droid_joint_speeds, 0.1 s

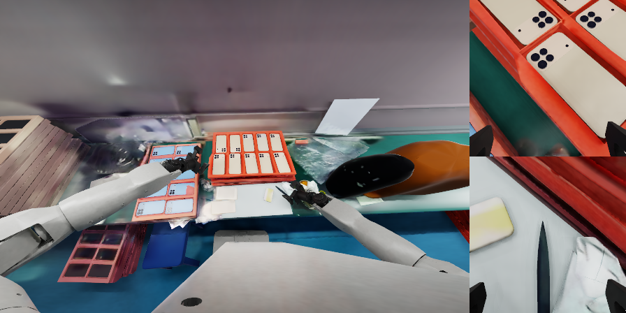R joints 9 -54 36 90 -28 -7 17, 403 -289 66, 47 50 -72, 73 -69 0, 89. L joints 31 66 -68 -103 60 19 -1, 532 252 233, 54 -43 -72, -63 -78 0, 85. Torso joints -121. Base. Head 0 60. Camera 161 58 929, 51 0 -86, 0 -100 0

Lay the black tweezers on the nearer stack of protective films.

[-0.01, 0.05, 0.04, -0.09, 0.03, 0.03, 0.00, 0.01, -0.01, 0.05, 0.00, -0.04, 0.00, -0.02, 0.00, 0.06, 0.000, 0.000, 0.000, 0.00, 0.00, 0.00]
